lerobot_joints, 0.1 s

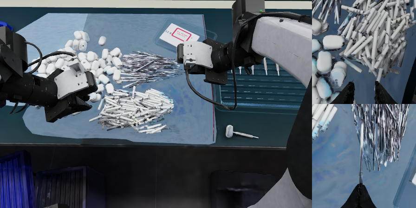R joints -1 107 72 -40 -32 -91, 389 -95 59, 22 52 -83, 97 0 26, 1. L joints 18 91 57 -53 32 86, 284 174 73, 19 -50 -84, -94 -34 -1, 24. Camera 60 -10 557, 42 2 -91, 2 -100 -1
{"right_j1.pos": -0.5, "right_j2.pos": 107.4, "right_j3.pos": 71.6, "right_j4.pos": -39.7, "right_j5.pos": -31.8, "right_j6.pos": -91.2, "right_grip.pos": 1, "left_j1.pos": 17.6, "left_j2.pos": 90.9, "left_j3.pos": 57.0, "left_j4.pos": -53.3, "left_j5.pos": 32.5, "left_j6.pos": 86.3, "left_grip.pos": 26}

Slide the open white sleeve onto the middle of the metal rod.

{"right_j1.pos": -0.5, "right_j2.pos": 107.4, "right_j3.pos": 71.6, "right_j4.pos": -39.7, "right_j5.pos": -31.8, "right_j6.pos": -91.1, "right_grip.pos": 0, "left_j1.pos": 19.2, "left_j2.pos": 89.8, "left_j3.pos": 54.2, "left_j4.pos": -53.1, "left_j5.pos": 29.9, "left_j6.pos": 91.8, "left_grip.pos": 27}
